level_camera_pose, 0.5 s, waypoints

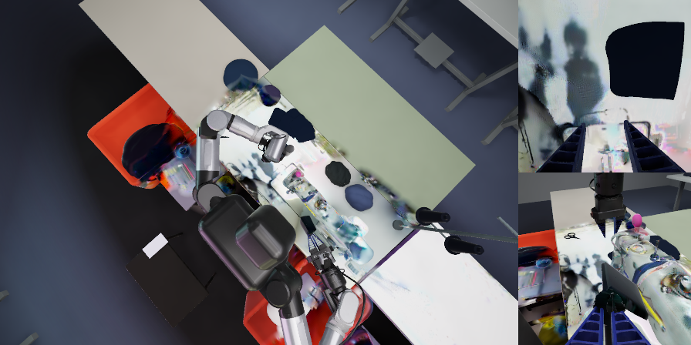R 226 1028 -118, -40 26 88, 91 2 41, 9. L 65 1177 272, -7 99 10, 74 -2 67, 40. Camera 1334, 0 99 15, 100 0 0
R557757221460526588591502541009 L516794318493599510574498567040

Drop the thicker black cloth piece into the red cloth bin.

R566766191488545589599506510000 L520813322490599512573499568040
